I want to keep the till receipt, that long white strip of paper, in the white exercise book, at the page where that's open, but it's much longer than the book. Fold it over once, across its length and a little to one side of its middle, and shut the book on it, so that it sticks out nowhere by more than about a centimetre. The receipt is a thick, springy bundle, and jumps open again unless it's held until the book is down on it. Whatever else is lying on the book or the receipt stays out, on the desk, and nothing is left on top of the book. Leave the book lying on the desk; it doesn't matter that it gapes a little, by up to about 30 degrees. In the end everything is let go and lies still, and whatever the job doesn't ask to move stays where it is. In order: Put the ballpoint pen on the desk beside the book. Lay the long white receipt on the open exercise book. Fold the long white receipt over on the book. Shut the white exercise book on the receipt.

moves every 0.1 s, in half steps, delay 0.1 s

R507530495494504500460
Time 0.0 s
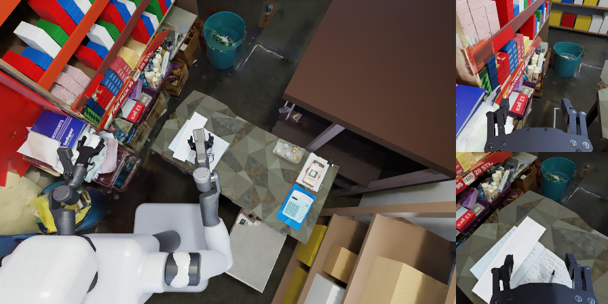C576 R471760333489557581599499514066e493753207 L355760333512526596599500487073e346753189

R515558488489508500460
R516566486487510500472
R514568487485510501491
R514570487485510501500
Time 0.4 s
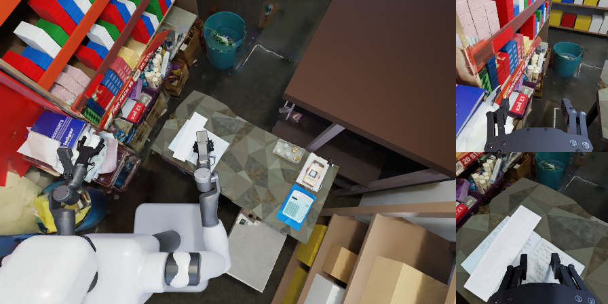C576 R475773331495564577600500507033e491753205 L355760333512526596599500487073e346753189

R514566487487508500500e502498493
R512564487487508500500e507498495
R512562487487508498500
R509556488489508500500
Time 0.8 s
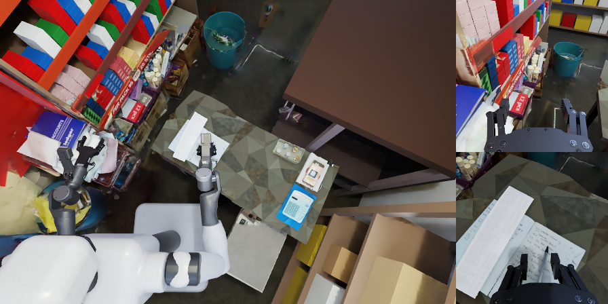C576 R478785329500570571600500501033e490754205 L355760333512526596599500487073e346753189

R504536492494504500500
R504530494494502500500
R505528496
R503526497497504499500e513496500
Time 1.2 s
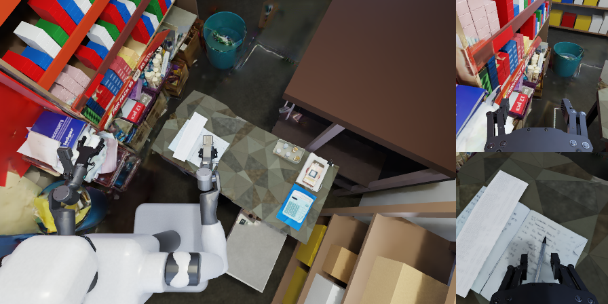C576 R479791328501573569600500498033e490754204 L355760333512526596599500487073e346753189

R501522497e515496501
R501520496496500499500
R501518497
R502516499
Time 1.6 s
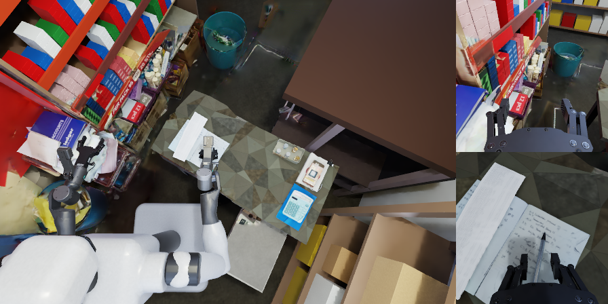C576 R479795327502574567600500497033e491753204 L355760333512526596599500487073e346753189

R502514499498502501500
R501514497
R500508500e510498503
Re511496502
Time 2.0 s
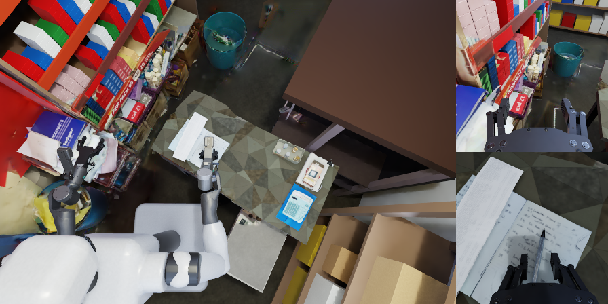C576 R479797327503575566600500496033e491753205 L355760333512526596599500487073e346753189

hold
hold
hold
R500504500
R498510501
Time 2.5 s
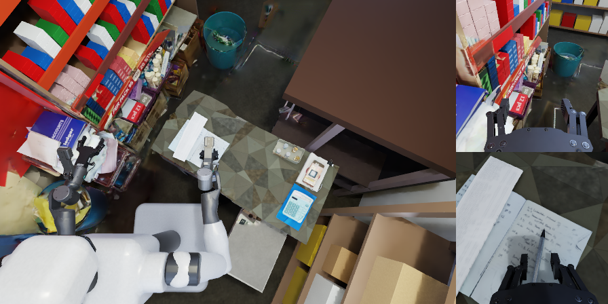C576 R479797328503575567600500496033e492753205 L355760333512526596599500487073e346753189

R498516501
R497516499500502500500
R500512500
R497512499
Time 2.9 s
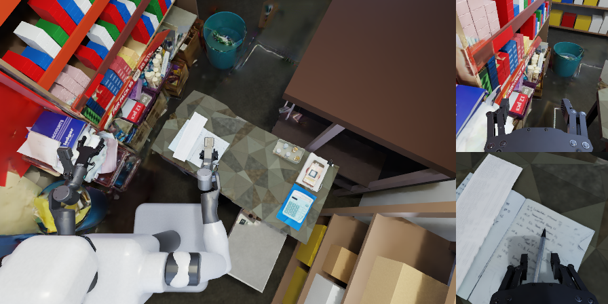C576 R479800328503574567600500495033e492753205 L355760333512526596599500487073e346753189

R499516498
R499512498e514496504
R499512496e516494503
R499510498
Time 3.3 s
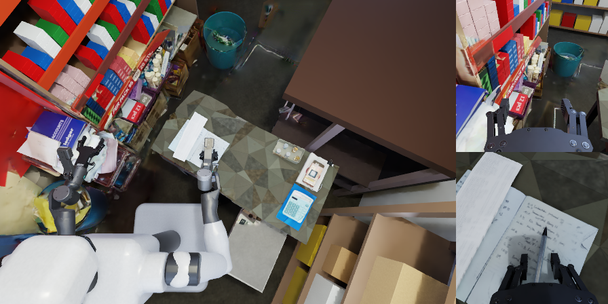C576 R479802328503574567600500495033e493753205 L355760333512526596599500487073e346753189

R500510500
R500508500
R500508500
R499510498
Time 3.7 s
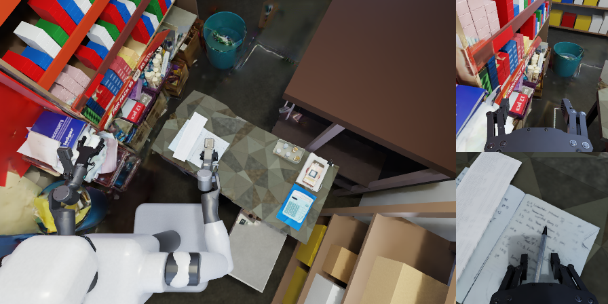C576 R479803328503574567600500495033e494753205 L355760333512526596599500487073e346753189

R500500500
R500500500500500500500
hold
hold
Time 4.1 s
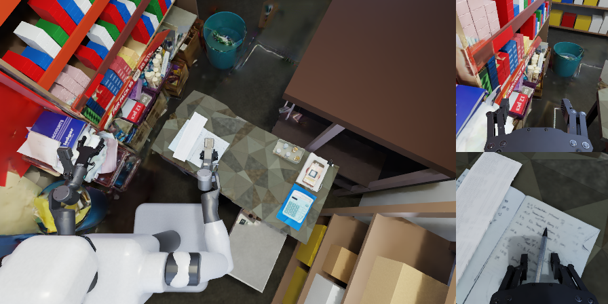C576 R479803329503574568600500495033e494753205 L355760333512526596599500487073e346753189

R499504498
R499504496497500499468
R499502498496500499468
R498500501498500501481
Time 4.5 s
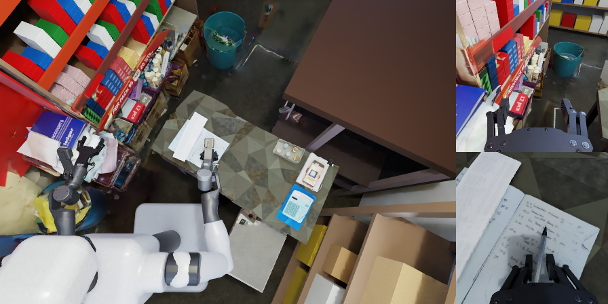C576 R479804328503575566600500495008e494753205 L355760333512526596599500487073e346753189

R499498503500500500493
R502502499500500500493
R502502499498500501493
R517460494498496501493
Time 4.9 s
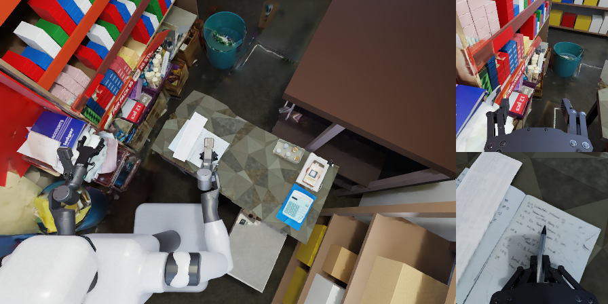C576 R479803327502575566600500496008e496752205 L355760333512526596599500487073e346753189

R531418491500492500493
R556430489504486499493
R566468483502482499493e596446479
R574490476499484496493e596438477
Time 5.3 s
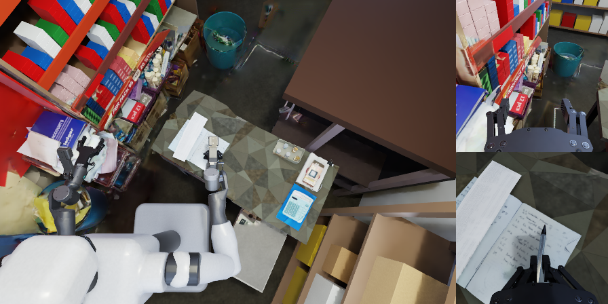C576 R487792325495575566600501505008e505746203 L355760333512526596599500487073e346753189

R572496477499482496493
R572506475499482498493
R576508476499482498493
R574518474497482499493
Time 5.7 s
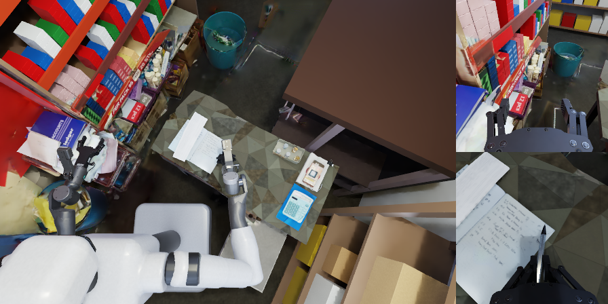C576 R500792321486574566598501520008e521734200 L355760333512526596599500487073e346753189

R571524478497486497493
R560526479497488497493
R534516488499494498493
R521522493
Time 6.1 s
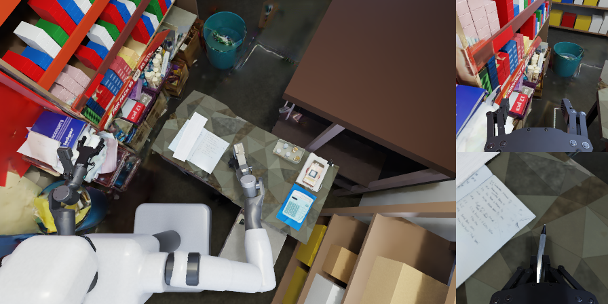C576 R511795318482575564596500528008e527726198 L355760333512526596599500487073e346753189

R513528494500498500493
R510532492
R509524497
R506518498
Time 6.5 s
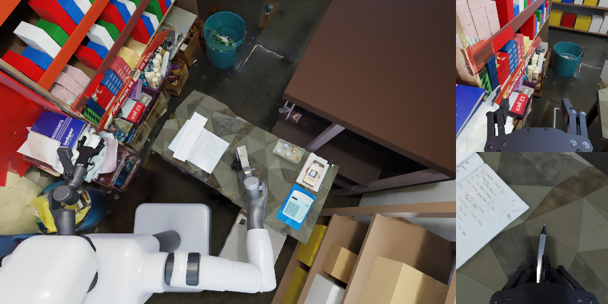C576 R513801317481575564596500529008e528726199 L355760333512526596599500487073e346753189

R504516499500498500493
R504514499
R503514501
R500514500
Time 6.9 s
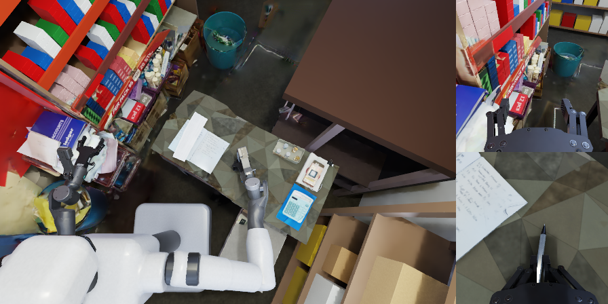C576 R514804317481575564596500529008e527726199 L355760333512526596599500487073e346753189

R498512501
R500506500
hold
hold
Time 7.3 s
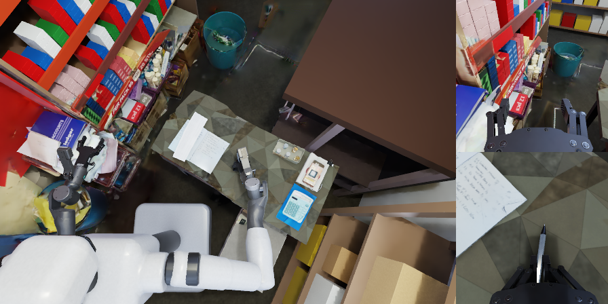C576 R514805317480575564596500529010e527727200 L355760333512526596599500487073e346753189

hold
R501498502500500500523
R501498502500500500523
R500496500500500500518
R499494498
R472462499497490497500
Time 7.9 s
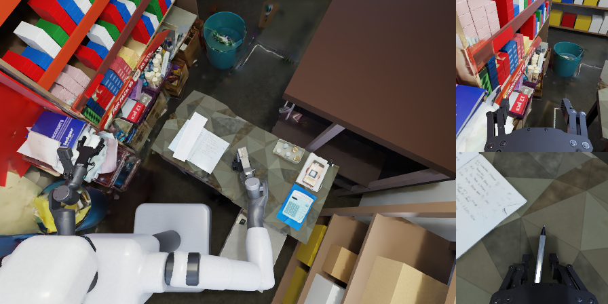C576 R514804317480575564596500530030e528726200 L355760333512526596599500487073e346753189

R445430500497482497500
R431432507499478496500
R429460504497480497500
R429472502497480497500
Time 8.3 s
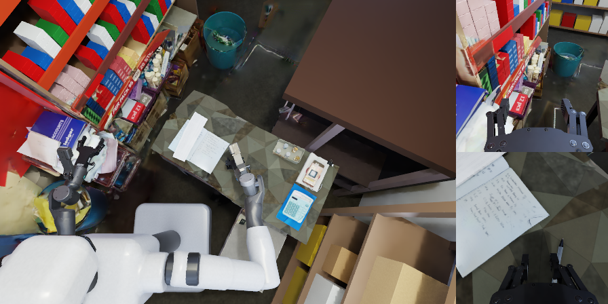C576 R500793317474577558590499543030e530723203 L355760333512526596599500487073e346753189

R429480502497478497500
R427486504497478497500
R427490504497480497500
R425490503497478497500
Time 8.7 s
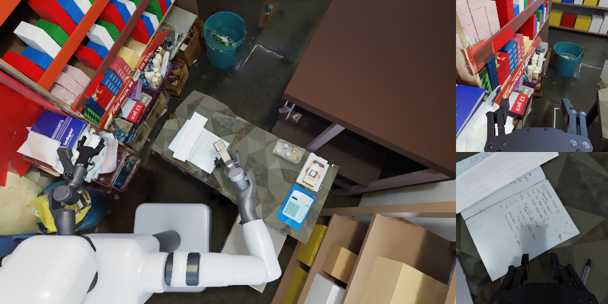C576 R488791317468580552584498555030e531723208 L355760333512526596599500487073e346753189

R423492504497478497500
R424492505497478497500
R423492504495478498500
R423490504497478497500
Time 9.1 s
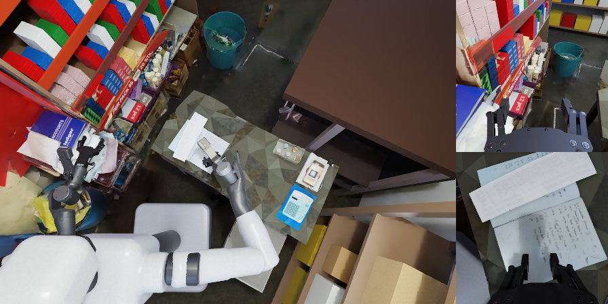C576 R473790317463582543574498567030e529726216 L355760333512526596599500487073e346753189

R425490503497478497500
R424494501497478497500
R425496505497478497500
R427498504497480497500
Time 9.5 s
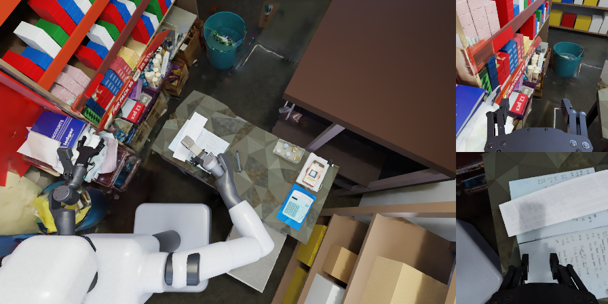C576 R457789318459584535562498578030e525728226 L355760333512526596599500487073e346753189

R432508505497480497500
R435516502495480498500
R446518502497482497500
R466510501499490498500
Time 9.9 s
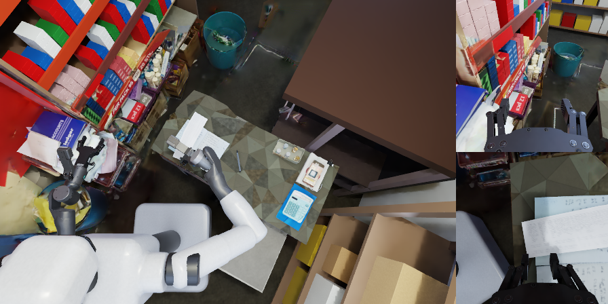C576 R445791318456586527551499586030e521730236 L355760333512526596599500487073e346753189

R477516500497492499500
R481522500497492499500
R482520502499494498500
R485518501499496498500
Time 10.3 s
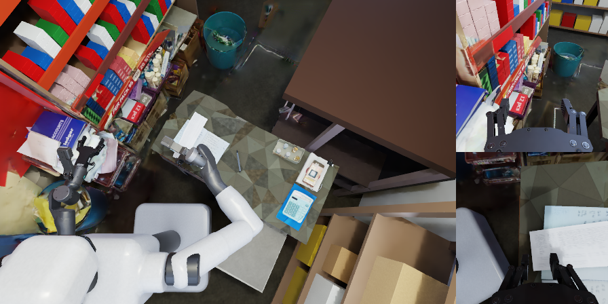C576 R441795318456587524546499589030e518731240 L355760333512526596599500487073e346753189

R487514500498496501500
R489512500498496501500
R490510501499496498500
R489510500
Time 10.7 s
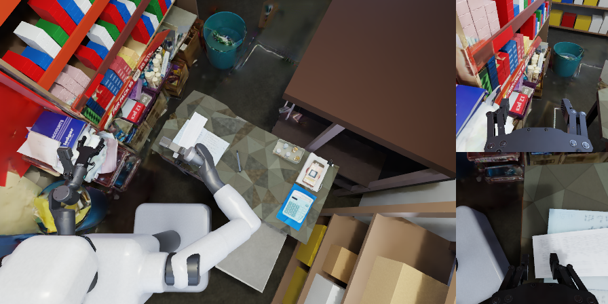C576 R438798318456587522544500590030e516732241 L355760333512526596599500487073e346753189

R489510500500496500500
R494508500
hold
hold
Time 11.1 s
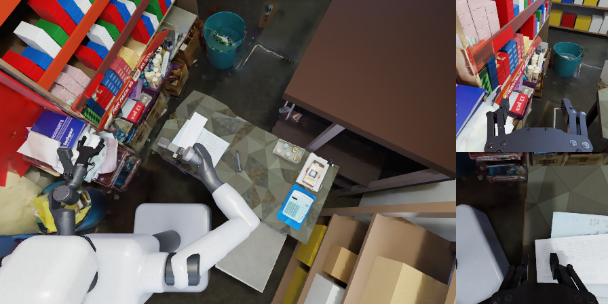C576 R437799318455587521543500591030e515733242 L355760333512526596599500487073e346753189

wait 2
R497506499
R497512499
R499514498
R501514496
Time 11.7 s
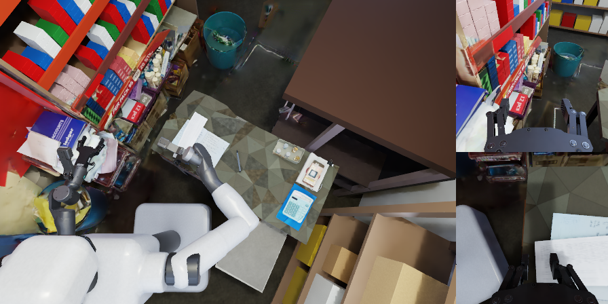C576 R437800319455587521542500591030e515733242 L355760333512526596599500487073e346753189

R501514496
R499512498
R501512497
R501510497
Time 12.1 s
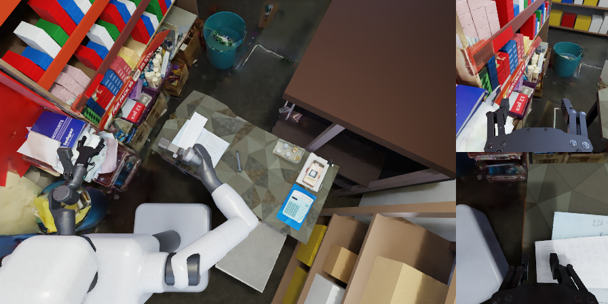C576 R437802319455587521542500591030e514733242 L355760333512526596599500487073e346753189

R501512497
R499512496
R501512496
R500500500
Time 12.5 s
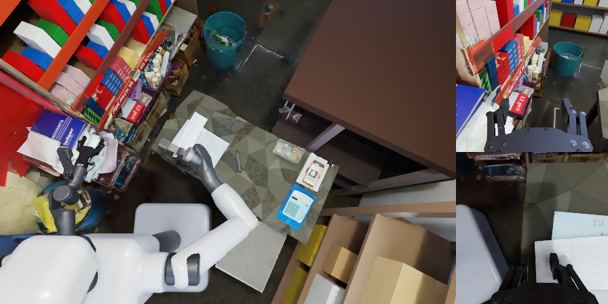C576 R436803319455587522542499591030e514734242 L355760333512526596599500487073e346753189

R500500500500500500500
hold
hold
R501504497
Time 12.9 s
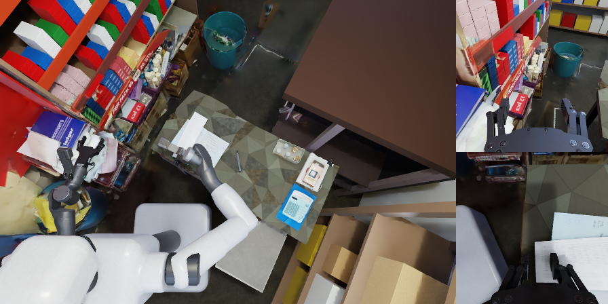C576 R436803319455587522542499591030e514734242 L355760333512526596599500487073e346753189

R501504497
hold
R501502497498500501470
R501504497497500499470
R500504500497500499483
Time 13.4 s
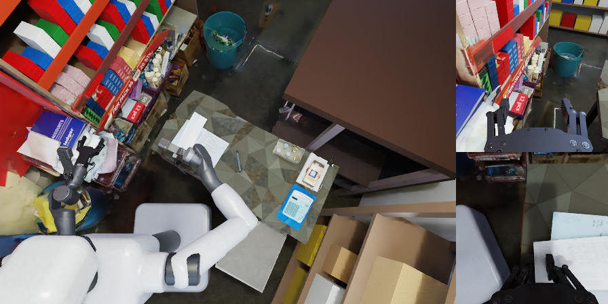C576 R437803319455587521542500591009e514734242 L355760333512526596599500487073e346753189

R498500501500500500493
R499500503500500500493
R501502502500500500493
hold
hold
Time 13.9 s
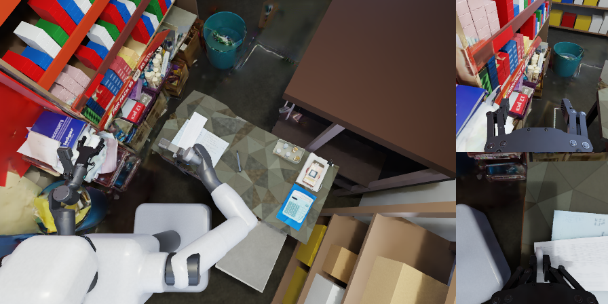C576 R436804319455587521542500591009e514734242 L355760333512526596599500487073e346753189

hold
hold
R511472494494502502493 L520496497492504503460
R519444487491502503493 L540494494485508505460
R518442496493502505493 L540486499491508505460
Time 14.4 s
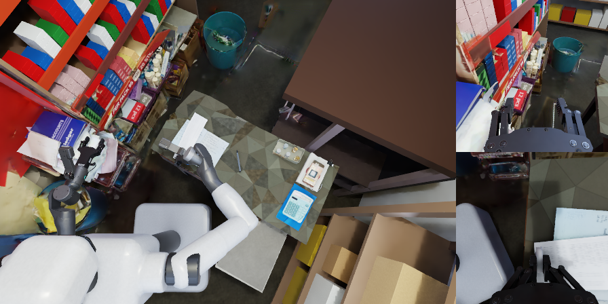C576 R438799317455588517543505590009e516732242 L359761332514533593599500485041e345753190

R526448491492504507493 L538486499491508505471
R541450479488506508493 L541490496485510505483e481506530
R543456483491506505493 L538484499489508504493e481504532
R543460477489506506493 L538484499491508505500
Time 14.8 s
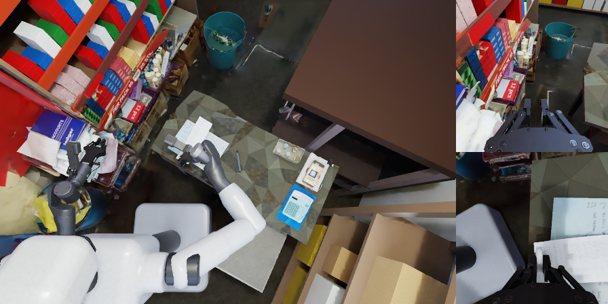C576 R445790314452587512546513588009e522727240 L366760331518541589598502479013e343754196

R545458472488508508493 L545488497487510506500
R546464480491508505493 L539486497489508506500
R543462477489506506493 L540484499489508506500
R546456473486506509493 L544488497487510505500
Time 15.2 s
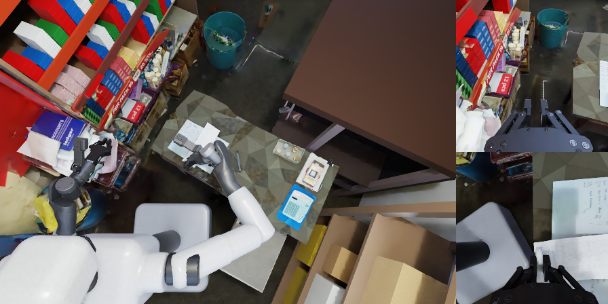C576 R454783308447585507549523584009e528721235 L374759330521551583596504473012e343756203

R544460480490506508493 L540484501491508503500
R536452487488506508493 L540484501489508504500
R526444489484504510493 L542488498487508505500
R525444500486504509493e518458509 L538484499491508505500
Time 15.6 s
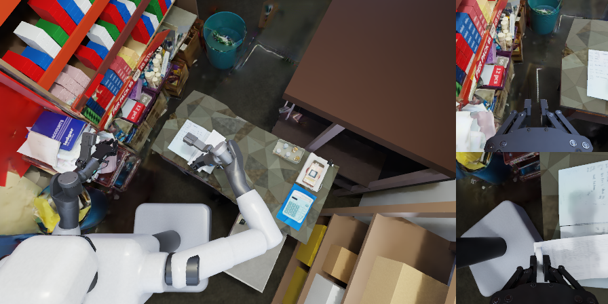C576 R462772304441581499550537578009e532714232 L384756329526559577594502466012e338755215

R515466501494502506493e513464508 L515496499493504509500e406468565
R510476505495500504493 L513496500493504509500e430468560
R503472503491500505493 L513494502494506506500
R503468509493500505493 L516492503495504504500
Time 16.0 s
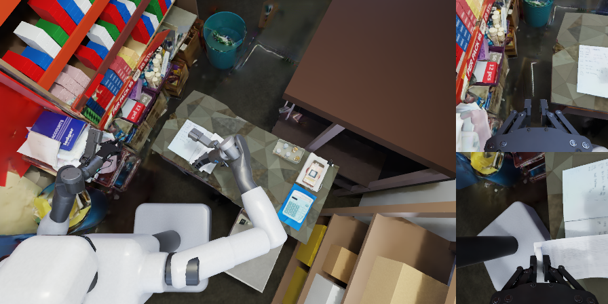C576 R464766304438578494548544576009e534710234 L388756328526564572593503463012e328751225

R501474508495500504493 L511494502497502503500
R500480506497500503493e505474513 L511496500499504503500
R501482504497500503493e506470513 L508498499497504503500e483486523
R506484504496500501493 L506500500e483486525
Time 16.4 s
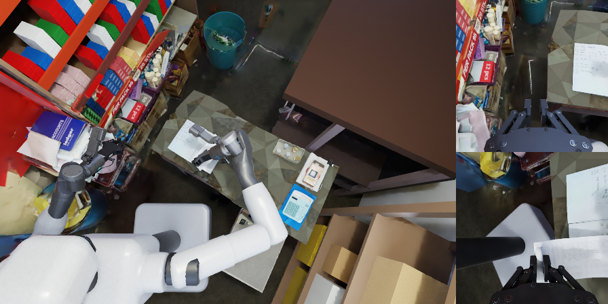C576 R464763305436577492548547574009e534707236 L390755328527566570592503461012e326749229

R501484504495500504493 L506496504499500503500
R499484504 L509498501496502501500
R501488504e503478508 L509496501e484484520
R499492503e505478507 Le481486513
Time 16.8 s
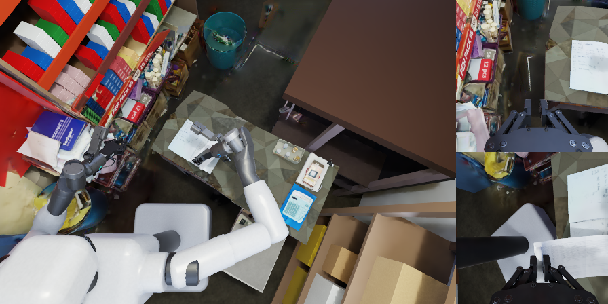C576 R464760305435575490547550573009e534704238 L392755328528568568592503460012e324747233

R503498501 L496500501
hold
hold
hold
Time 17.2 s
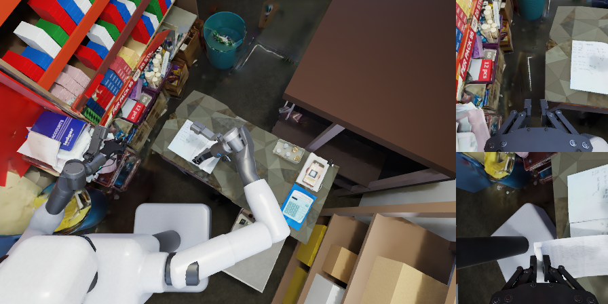C576 R464760305435576490547549573009e535703239 L391755328527568569592504460012e323746234

hold
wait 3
R512480521 L527498497492504503500
R525462540502500499493 L552496492486510507500
R529456551506500498493 L563486497486512507500e514468584
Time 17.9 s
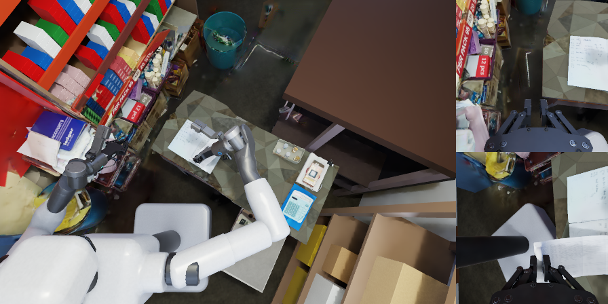C576 R467756309435576491546549574009e534701241 L397756326528573563590502457012e325745239

R531466553505500496493 L561488498489512506500e515468573
R535474558505500496493e489464536 L563492499493510505500
R534478554505502496493e490456533 L561496493492510503500
R538490555504502494493 L565502492497508499500e515476543
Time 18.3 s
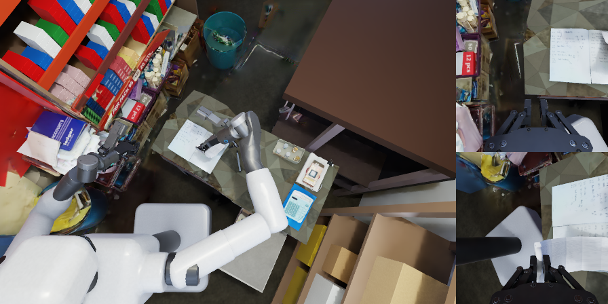C576 R474750321437577494547544576009e531695249 L411755324531578554586501450012e330740252

R539500558505500496493 L565506492502506499500e514480535
R536504555505500496493 L563510486500508500500
R537520553 L561512487503506497500
R537534551 L563518486508504493500e514498510
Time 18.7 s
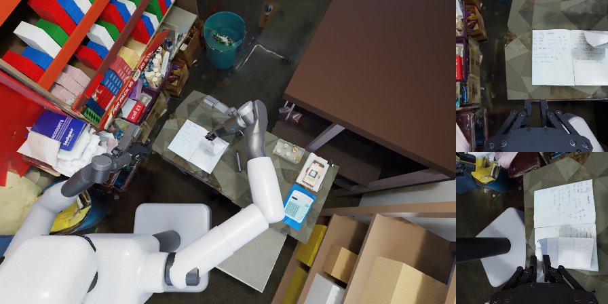C576 R479750331437578496547542578009e527688256 L421756323533577555585501447012e333738257

R537538546 L561522481506506494500e503490514
R537550538498504494493 L554524483509506497500
R534564531497502492493 L559524486513502494500
R527564522 L560528477510504492500
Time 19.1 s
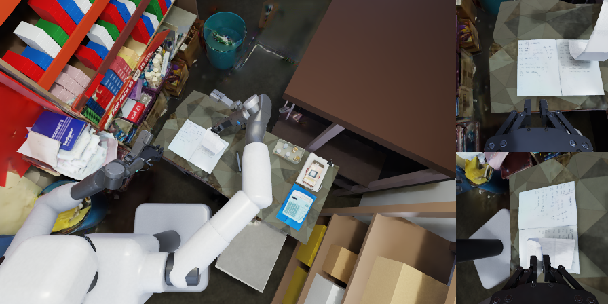C576 R484759340437578497548541577009e518684266 L433761320538571560584501445012e336739257

R520570508494500496493 L560530477510504492500
R514576497493500498493 L562530478512502492500
R507576491493498498493 L558528478510504492500
R498570482494498500493 L558530478510504492500
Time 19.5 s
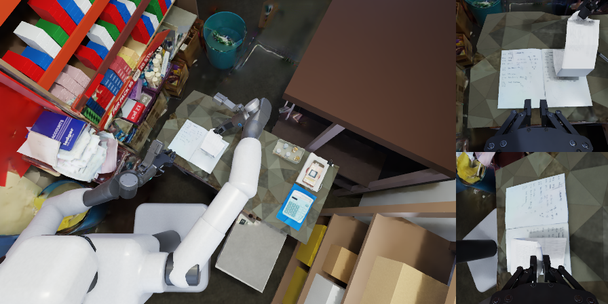C576 R486772341438578497549541577009e510689272 L445766317544563564583500444012e341742255

R488568472492498503493 L559530481512502492500
R485564469492498503493 L558530478510504492500
R482560472 L559530480510504492500
R483558474496500501493e508536487 L564532482512502492500
